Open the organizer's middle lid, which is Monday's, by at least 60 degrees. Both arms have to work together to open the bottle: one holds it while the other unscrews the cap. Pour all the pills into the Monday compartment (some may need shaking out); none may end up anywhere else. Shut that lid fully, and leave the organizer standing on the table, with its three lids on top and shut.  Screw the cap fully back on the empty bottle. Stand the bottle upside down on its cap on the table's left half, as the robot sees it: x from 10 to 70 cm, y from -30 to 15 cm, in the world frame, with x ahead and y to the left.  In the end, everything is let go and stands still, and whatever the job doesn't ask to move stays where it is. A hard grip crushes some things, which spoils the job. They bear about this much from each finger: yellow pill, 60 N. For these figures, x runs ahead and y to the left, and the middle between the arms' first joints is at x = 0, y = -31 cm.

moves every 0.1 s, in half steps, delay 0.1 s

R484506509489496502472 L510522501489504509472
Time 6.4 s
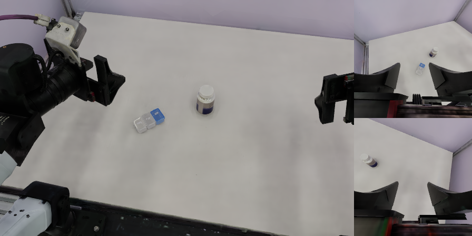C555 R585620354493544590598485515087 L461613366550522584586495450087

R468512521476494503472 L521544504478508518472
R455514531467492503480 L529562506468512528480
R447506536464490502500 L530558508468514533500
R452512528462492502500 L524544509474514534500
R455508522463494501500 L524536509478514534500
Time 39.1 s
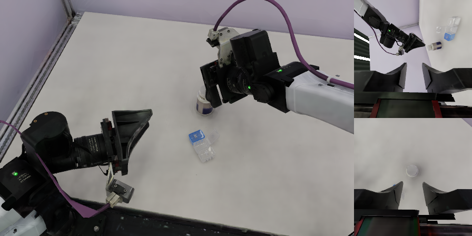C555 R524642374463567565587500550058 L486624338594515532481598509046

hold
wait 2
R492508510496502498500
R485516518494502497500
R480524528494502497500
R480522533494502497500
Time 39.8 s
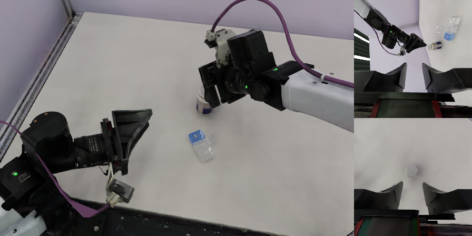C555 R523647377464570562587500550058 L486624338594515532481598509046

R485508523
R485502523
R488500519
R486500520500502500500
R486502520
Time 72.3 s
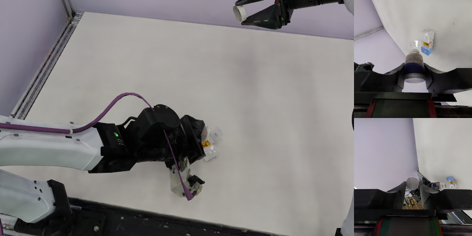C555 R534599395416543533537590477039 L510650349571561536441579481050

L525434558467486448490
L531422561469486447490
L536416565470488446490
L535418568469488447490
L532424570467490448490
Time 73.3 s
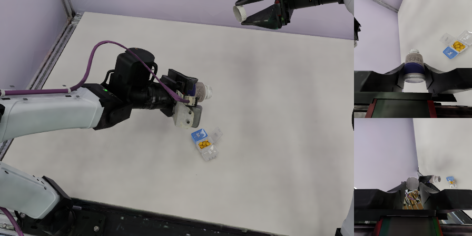C555 R534599395416543533537590477039 L511635371588537529489577437050

L522414577468500449490
L519414579468502449490
L516412583467504452490
L515414584465506453490
L512424576475506461490
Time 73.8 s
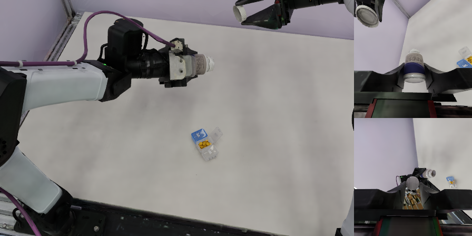C555 R534599395416543533537590477039 L512624388595519525510558419050

L509438562486504471490
L506454545492504479490
L506460538498502485490
L503464540502500487490
L501468541503498489490
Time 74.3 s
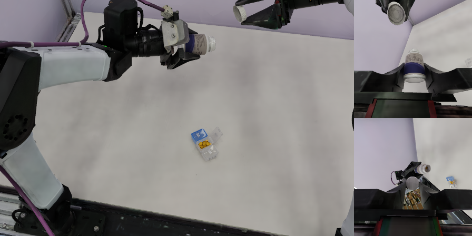C555 R534599395416543533537590477039 L513620393596513523513550414050

L501470541503498489490
L501472541504498491490
L499472542506498490490
L499472538507498491490
L498474532507498491490
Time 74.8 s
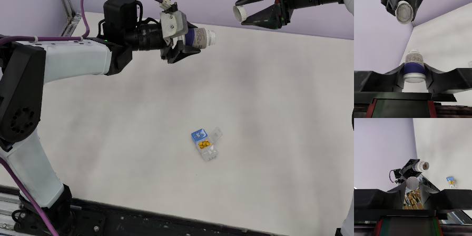C555 R534599395416543533537590477039 L512619397597511523515548413050

L499476526508498493490
L501476525508498493490
L501476525508498493490
L501476525509498495490
L501480521507496496490
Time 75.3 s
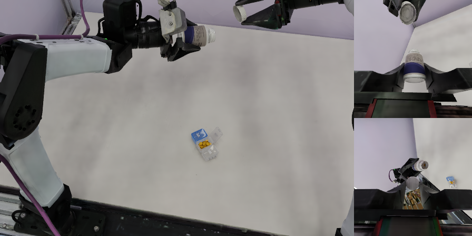C555 R534599395416543533537590477039 L513618398597510523515548414050

L498488513505498497490
L501496506
L500500504
hold
hold
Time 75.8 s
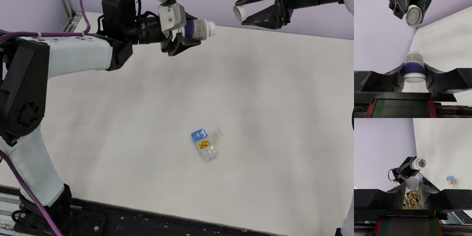C555 R534599395416543533537590477039 L513616400597508523517550415050

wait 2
L473502486493498500490
L446504471487496498490
L435506464486496499490
L449510442475496496490
L477512425464496494490
L498530413451496492490
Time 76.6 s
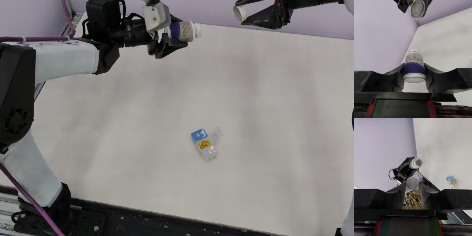C555 R534599395416543533537590477039 L503617397596508528522542412050

L505540414444494491490
L510540418441490491490
L511540419441486491490
L507538422443484490490
L507536424443482490490
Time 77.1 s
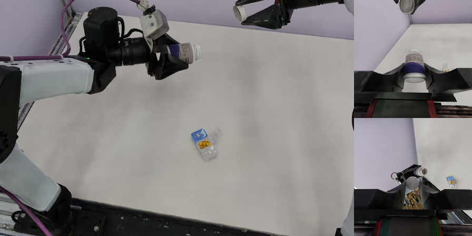C555 R534599395416543533537590477039 L505624381595513529529506404050

L505536425444482487490
L506536427444482487490
L506536427445480486490
L506534427446480488490
L506534427448478487490
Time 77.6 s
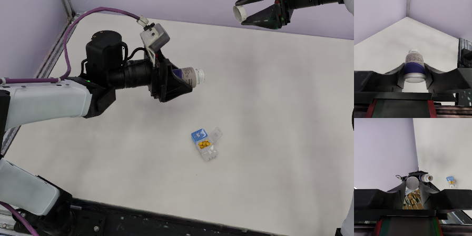C555 R534599395416543533537590477039 L506631368593518533537472411050

L505532430448478487490
L503534431448476487490
L502536432447476485490
L502538432449476484490
L501538434450474483490
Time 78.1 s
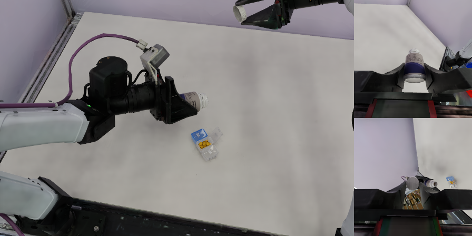C555 R534599395416543533537590477039 L508637356590523536543446427050

L501540442450474483490
L500540449452472482490
L498542464455472482490
L497542476459474482490
L496540486468476484490
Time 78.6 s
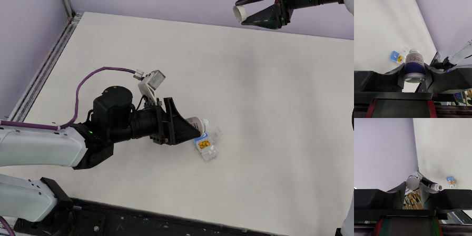C555 R534599395416543533537590477039 L509645345588527540545424453050

L496538493474480487490
L496528493481484488490
L496518498487488489490
L495516496489490490490
L496518493490492492490
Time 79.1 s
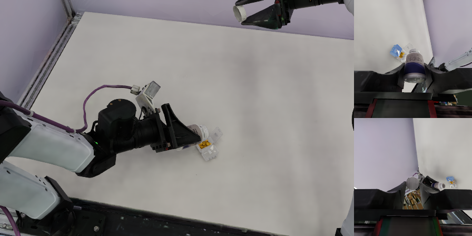C555 R534599395416543533537590477039 L509652346585529544544415471050

L495520491491492493490
L494522490492494495490
L493516488495494496490
L492508491
L491504489
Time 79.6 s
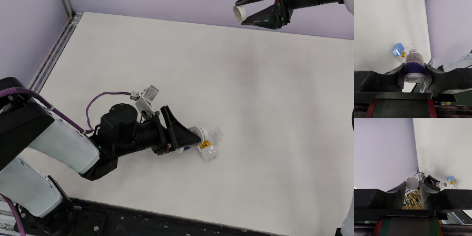C555 R534599395416543533537590477039 L509654346584529545543413477050

L491504489
L491506489
L491508489
L494508490
L497502495
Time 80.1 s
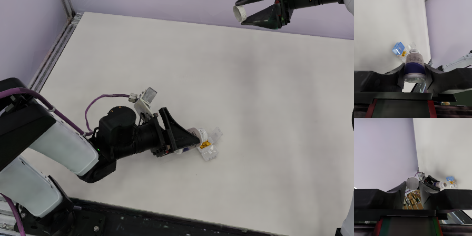C555 R534599395416543533537590477039 L508655344584529546543413477050

hold
hold
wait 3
L498516497494504510490
L499530494491506519490
L498534497488506523490
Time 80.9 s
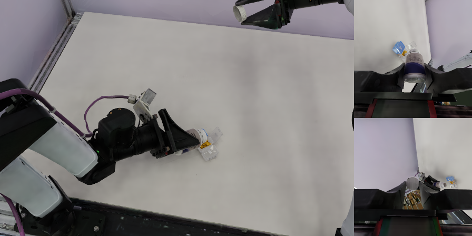C555 R534599395416543533537590477039 L507656344583532546545414478050

L502528503490502522490
L504520507491502519490
L505518504489502520490
L505514504489502520490
L506510503489502520490
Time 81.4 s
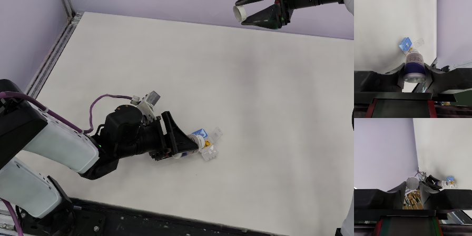C555 R534599395416543533537590477039 L507660344579544542555418483050

L504504502491500519490
L504504502491500519490
L502500503490500518490
L503498505491500517490
L502498503491502517490
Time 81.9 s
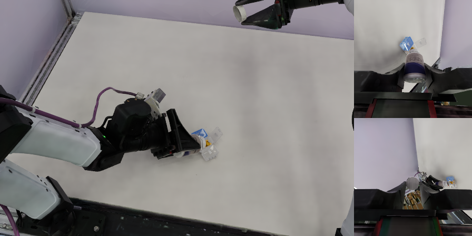C555 R534599395416543533537590477039 L508660344576552540561422487050

L504496502492502518490
L504494502492502518490
L504492502492502518490
L501494502491500517490
L501494502491500517490
